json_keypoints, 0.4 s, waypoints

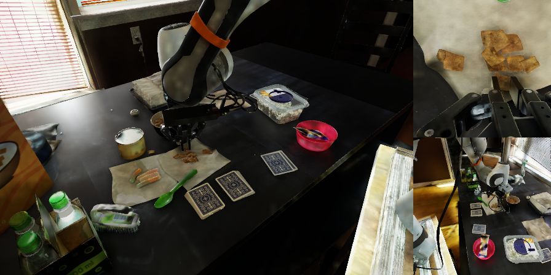R 605 76 24, 1 0 -100, 64 77 1, 18. Camera 209 495 486, 48 -64 -60, -82 -58 -3
{"arm": {"points": [604.2, 75.7, 143.8, 593.1, 61.6, 23.7, 617.2, 90.8, 24.0]}}

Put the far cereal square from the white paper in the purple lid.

{"arm": {"points": [583.4, 72.6, 223.8, 571.2, 58.7, 103.8, 595.0, 86.8, 103.8]}}
